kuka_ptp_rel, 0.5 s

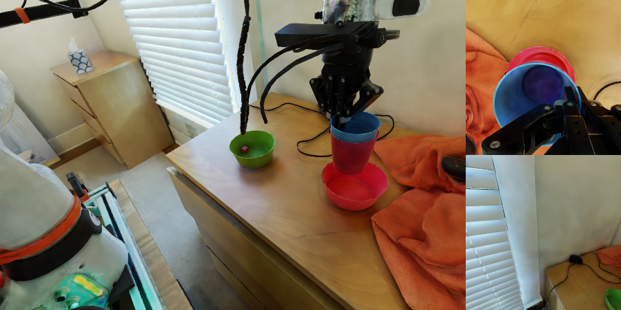R joints -12 9 -4 -126 -7 128 -8, 484 -167 150, -17 -7 -98, 8 99 -9, 6. Camera 135 -394 422, 38 70 -61, 79 -59 -18

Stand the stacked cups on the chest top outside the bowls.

PTP_REL {A1 0.00, A2 -0.02, A3 0.00, A4 0.06, A5 0.00, A6 -0.09, A7 -0.03}
GRIP(0.4)
